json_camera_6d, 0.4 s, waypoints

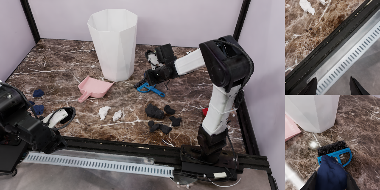R 37 -79 1063, -38 6 92, 87 -31 38, 43. L -275 151 796, 37 41 83, 64 54 -55, 52. Camera 767, 0 -72 -69
{"right": {"position": [0.037, -0.079, 1.063], "rotation": [-0.308, -0.949, -0.068, 0.871, -0.310, 0.381], "gripper": 0.043}, "left": {"position": [-0.275, 0.151, 0.796], "rotation": [0.677, -0.734, 0.057, 0.636, 0.543, -0.548], "gripper": 0.052}}

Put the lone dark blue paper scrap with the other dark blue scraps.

{"right": {"position": [-0.133, -0.074, 1.040], "rotation": [-0.383, -0.902, -0.197, 0.759, -0.429, 0.489], "gripper": 0.036}, "left": {"position": [-0.275, 0.151, 0.796], "rotation": [0.677, -0.733, 0.057, 0.636, 0.545, -0.547], "gripper": 0.052}}
